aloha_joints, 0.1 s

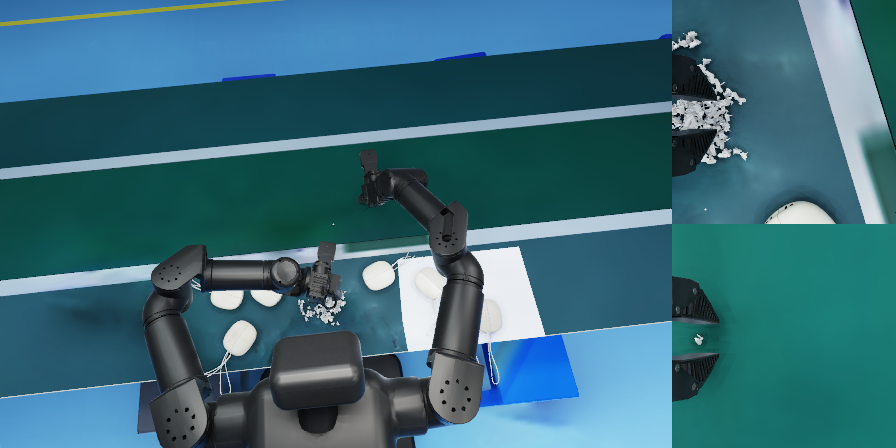R joints -87 -26 107 -50 -131 45 -30, 626 -206 39, 28 2 -96, 5 -100 0, 28. L joints -85 25 -107 -113 158 13 74, 305 -29 53, 0 0 -100, -28 -96 0, 27. Camera 51 -48 1270, 37 -2 -93, -11 -99 -2
[-1.476, 0.435, -1.864, -1.964, 2.759, 0.223, 1.289, 0.25, -1.511, -0.449, 1.874, -0.865, -2.280, 0.790, -0.518, 0.26]

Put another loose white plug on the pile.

[-1.513, 0.433, -1.882, -1.982, 2.780, 0.211, 1.281, 0.26, -1.510, -0.448, 1.875, -0.863, -2.278, 0.790, -0.517, 0.26]
